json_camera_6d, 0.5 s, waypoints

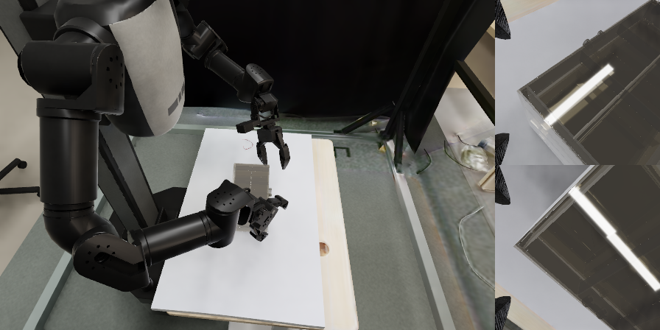R 94 185 948, 39 32 86, 58 -82 5, 92. L 104 17 1099, 16 94 29, -62 -13 78, 92. Camera 908, 0 -67 -75
{"right": {"position": [0.094, 0.185, 0.948], "rotation": [-0.719, -0.479, 0.504, 0.576, -0.816, 0.045], "gripper": 0.092}, "left": {"position": [0.104, 0.017, 1.099], "rotation": [-0.770, 0.307, -0.559, -0.616, -0.132, 0.776], "gripper": 0.092}}

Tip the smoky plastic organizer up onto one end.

{"right": {"position": [0.080, 0.183, 0.964], "rotation": [-0.711, -0.487, 0.506, 0.582, -0.812, 0.037], "gripper": 0.092}, "left": {"position": [0.091, 0.029, 1.103], "rotation": [-0.783, 0.300, -0.545, -0.601, -0.137, 0.787], "gripper": 0.092}}
